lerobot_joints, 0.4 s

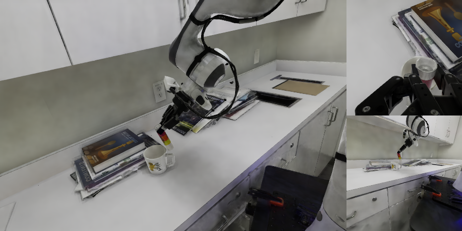R joints -9 0 -11 -140 76 139 61, 549 -85 193, 57 48 -66, 61 -79 -5, 29. Camera 152 380 534, 52 -74 -43, -85 -51 -14
{"j1.pos": -9.3, "j2.pos": -0.3, "j3.pos": -10.7, "j4.pos": -139.7, "j5.pos": 75.9, "j6.pos": 139.3, "j7.pos": 60.6, "grip.pos": 33}

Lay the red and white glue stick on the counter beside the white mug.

{"j1.pos": -11.8, "j2.pos": -6.6, "j3.pos": -10.6, "j4.pos": -142.6, "j5.pos": 30.9, "j6.pos": 143.7, "j7.pos": 84.5, "grip.pos": 0}
